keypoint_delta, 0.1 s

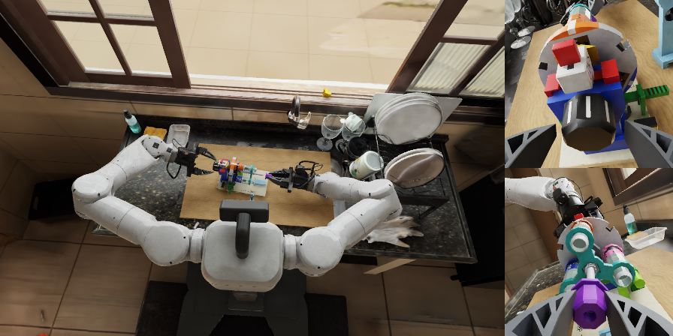R 92 1103 542, -98 -3 17, 15 38 91, 22. L -160 1082 586, 86 51 -3, -19 27 -95, 62. Camera 1209, 1 88 47, 100 -1 0

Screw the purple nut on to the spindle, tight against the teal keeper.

R500500500504509520497492480 L505503499499501495501499504
